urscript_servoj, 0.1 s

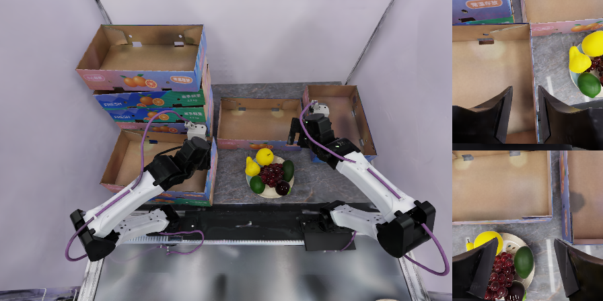R joints 24 61 51 -30 20 24, 296 -217 201, 79 -1 -61, -9 -99 -11, 85. L joints -50 53 54 -47 -28 -28, 209 161 225, 76 -17 -63, -19 -98 5, 36. Camera -180 47 955, 49 3 -87, -1 -100 -5
servoj([0.4211, 1.0694, 0.8839, -0.5213, 0.3561, 0.4112]) # right
rq_move(0) # right
servoj([-0.8651, 0.9209, 0.9455, -0.8139, -0.4914, -0.4972]) # left
rq_move(146) # left

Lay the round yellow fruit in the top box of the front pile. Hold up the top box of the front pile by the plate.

servoj([0.5089, 1.1995, 0.9990, -0.6555, 0.4053, 0.5114]) # right
servoj([-0.9793, 0.9982, 1.0202, -0.9569, -0.6169, -0.6697]) # left
rq_move(147) # left
